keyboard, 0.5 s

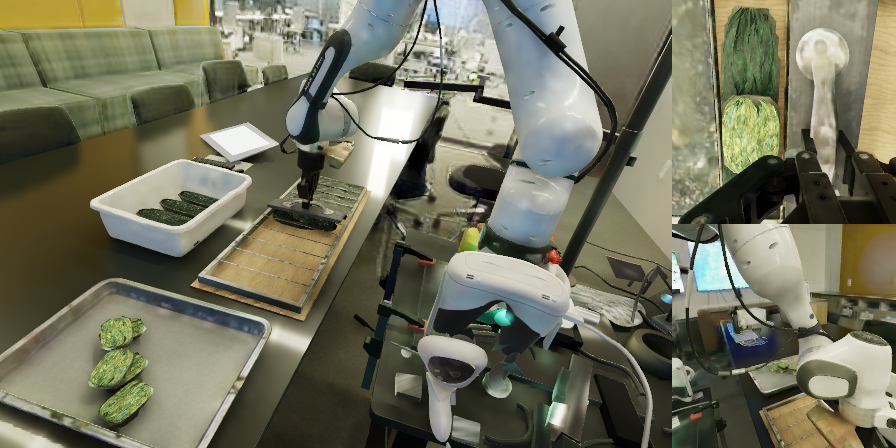R -23 505 975, 1 100 0, -26 0 -97, 19. Camera 586, 6 50 86, 99 -12 0

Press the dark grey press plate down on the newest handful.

> x19
